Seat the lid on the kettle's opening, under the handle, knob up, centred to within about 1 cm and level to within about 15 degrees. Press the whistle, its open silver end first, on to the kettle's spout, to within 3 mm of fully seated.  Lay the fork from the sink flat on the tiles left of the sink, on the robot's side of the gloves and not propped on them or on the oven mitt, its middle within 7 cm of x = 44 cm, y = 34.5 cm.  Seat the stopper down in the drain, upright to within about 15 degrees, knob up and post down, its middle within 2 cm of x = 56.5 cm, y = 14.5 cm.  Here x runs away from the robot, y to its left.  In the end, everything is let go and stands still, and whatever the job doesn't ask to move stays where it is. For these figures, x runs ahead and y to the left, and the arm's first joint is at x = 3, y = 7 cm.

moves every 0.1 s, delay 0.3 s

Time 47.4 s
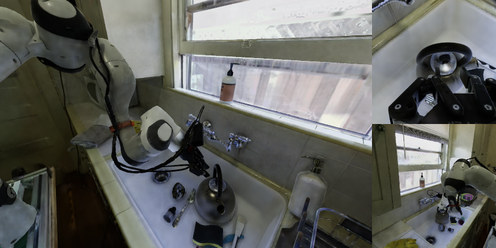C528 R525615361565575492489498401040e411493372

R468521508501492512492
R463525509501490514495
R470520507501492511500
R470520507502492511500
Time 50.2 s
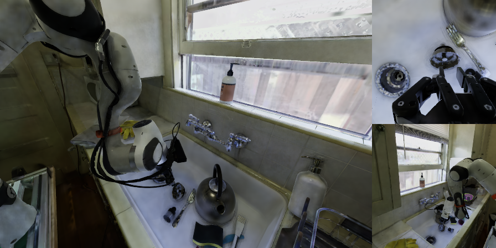C528 R487641369528596510525502403030e429486356

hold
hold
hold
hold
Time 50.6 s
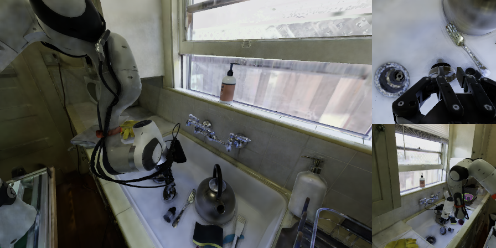C528 R487641369528596509525502403030e429486356

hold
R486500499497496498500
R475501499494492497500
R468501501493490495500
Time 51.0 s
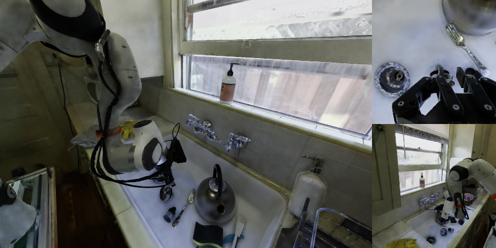C528 R487641369528596509525502403030e428486357

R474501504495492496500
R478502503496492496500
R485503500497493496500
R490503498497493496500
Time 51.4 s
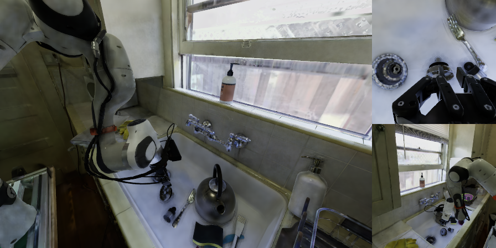C528 R481641369529596505530496405030e422486361

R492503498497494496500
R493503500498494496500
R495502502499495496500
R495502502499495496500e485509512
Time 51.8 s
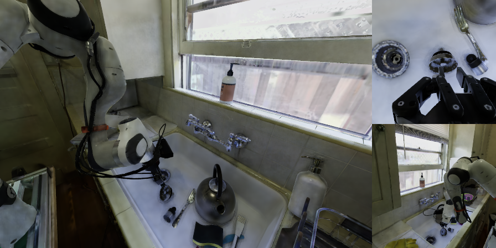C528 R474641369530595502536491407030e414487367

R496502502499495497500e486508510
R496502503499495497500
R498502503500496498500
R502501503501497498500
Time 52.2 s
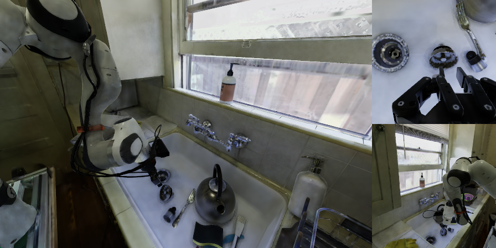C528 R471641369532595500539487409030e409487370

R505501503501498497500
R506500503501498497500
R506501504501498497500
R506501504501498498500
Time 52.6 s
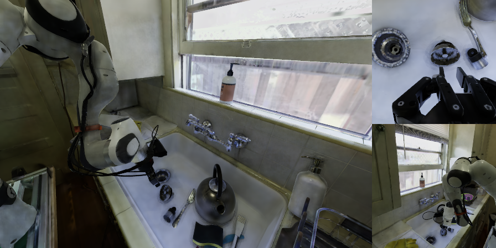C528 R468641369532595500541486410030e407488371

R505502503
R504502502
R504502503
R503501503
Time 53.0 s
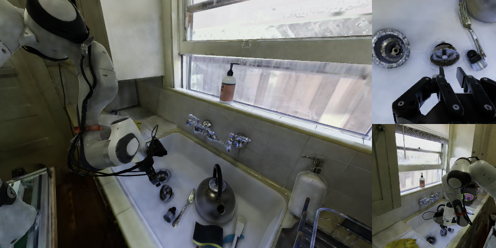C528 R469641369533594500542486410030e406488372

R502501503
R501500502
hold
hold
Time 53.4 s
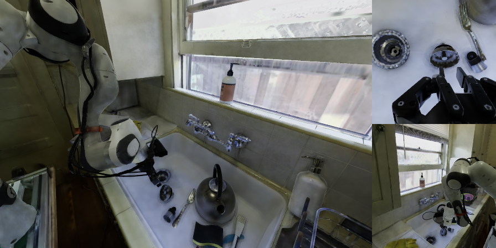C528 R470642369534594501543486411030e406490372

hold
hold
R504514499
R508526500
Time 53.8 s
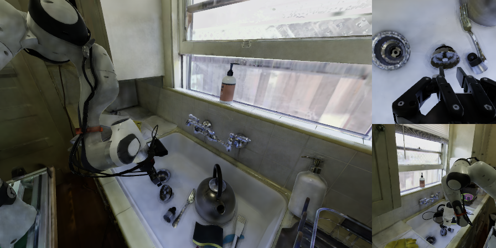C528 R470642369534594501543486411030e406490373

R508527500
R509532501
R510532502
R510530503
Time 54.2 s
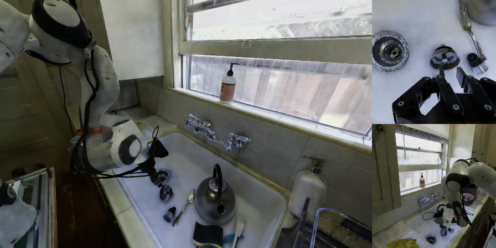C528 R471644369534594501542485411030e407492373

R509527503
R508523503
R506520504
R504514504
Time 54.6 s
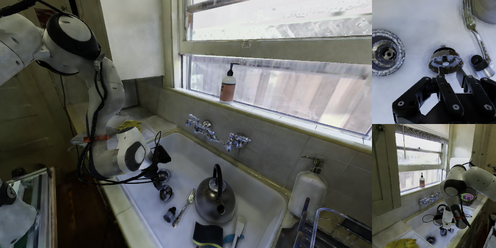C528 R474652369534594500542484411030e409500375

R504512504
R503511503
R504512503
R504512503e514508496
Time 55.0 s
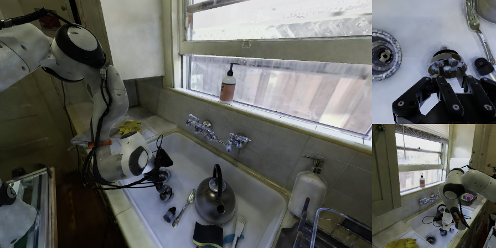C528 R475656369534594500543484411030e411505376

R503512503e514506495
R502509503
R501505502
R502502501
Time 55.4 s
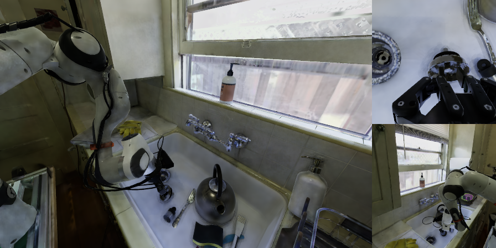C528 R476659369534594500541485410030e412507376

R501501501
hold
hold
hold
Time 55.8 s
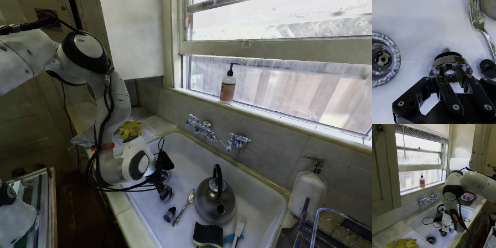C528 R477661369534594500541486410030e414508376

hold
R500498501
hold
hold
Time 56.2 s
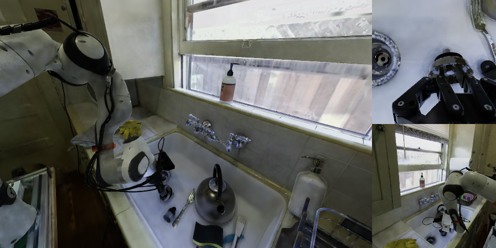C528 R477661369534594501542486410030e415509375

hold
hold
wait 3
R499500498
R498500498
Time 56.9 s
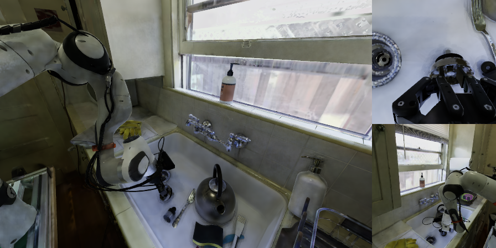C528 R477661370534594501542486410030e415508375

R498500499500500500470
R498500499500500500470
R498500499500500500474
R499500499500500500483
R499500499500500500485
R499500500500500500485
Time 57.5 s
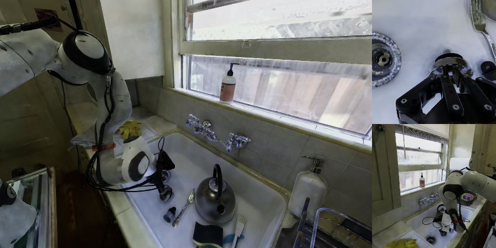C528 R477661370534594501542486410016e416508375

R499500500500500500485
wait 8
R500483500
R500466501
R500459503502503501490
R499457505504506502490
R497469507507511506490
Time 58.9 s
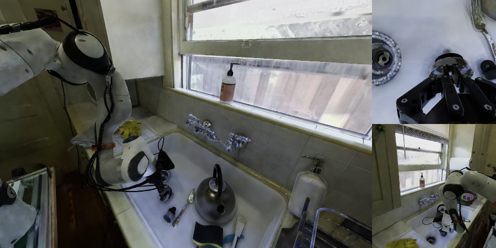C528 R477660370534594502542486410015e415507374

R495481508509516508490
R495492510512520511490
R496497512513521512490
R497499513512522512490
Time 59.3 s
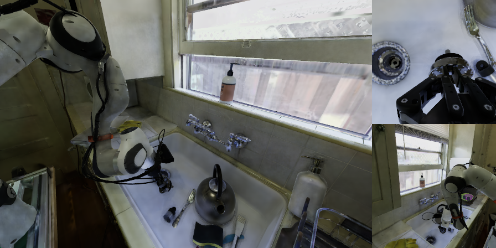C528 R476650373533594505537492407015e416497371

R499500515512522512490
R500500517511523512490
R500501518511523513490
R500502518510522513490
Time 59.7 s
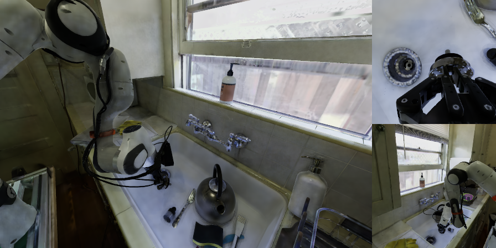C528 R473649376524596512518508402015e426491361

R501502517510522513490
R501503516509522514490
R500504516509523514490
R500504516508523515490
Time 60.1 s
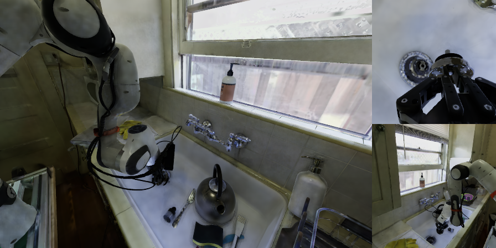C528 R471649382516597520496521402015e436489351

R500505516507523515490
R500507517507522516490
R499510518507522516490
R499512518506522517490
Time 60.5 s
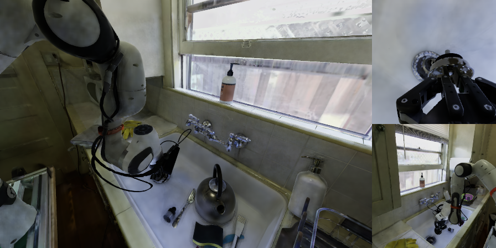C528 R470648387508596527472528408015e444489339

R499514518506523517490
R499514518505523518490
R499514519504523518490
R499514519504523519490
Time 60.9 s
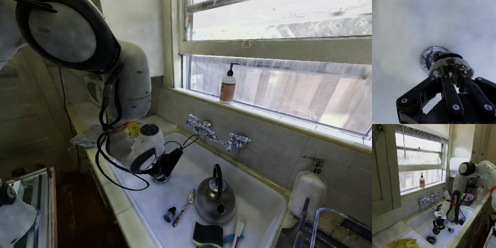C528 R469647392500595533450528418015e450491328

R498514520503524519490
R498514520503524520490
R498514520502523520490
R498514520502523521490
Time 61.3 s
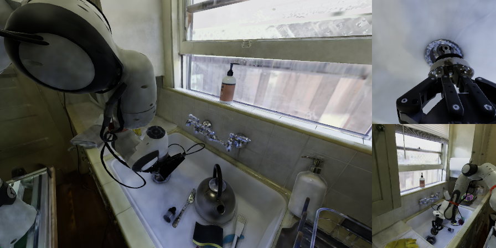C528 R467647397492592538431523431015e454496319

R498514520502523521490
R499521518501520519490
R500527515501516516490
R501526511500512512490
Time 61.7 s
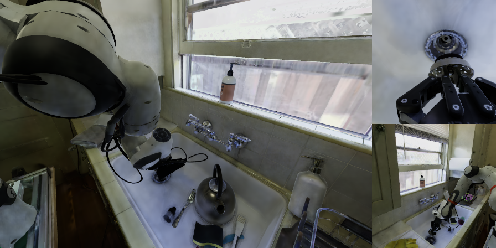C528 R466648402485589543416511448015e457502313

R501527508500508508490
R501526505500506506490
R501525503499505505490
R502523502499504504490
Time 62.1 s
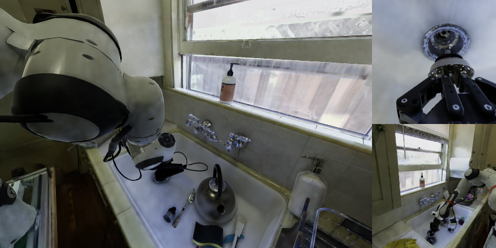C528 R465652406480586546409501459015e459509310

R503523501499503503490
R503523500498503503490
R502523499498502503490
R502523498498502502490
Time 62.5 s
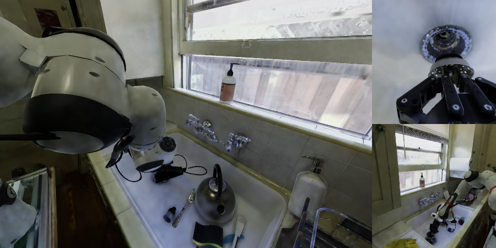C528 R465655407479585548408499461015e460513310

R502521498498502502490
R502519498
R502517498
R502516498
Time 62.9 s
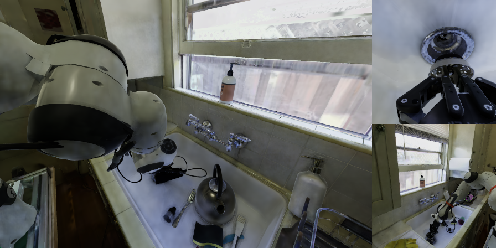C528 R465657407478585548407498462015e460516310

R501515497
R501513498
R500509499
R500505500
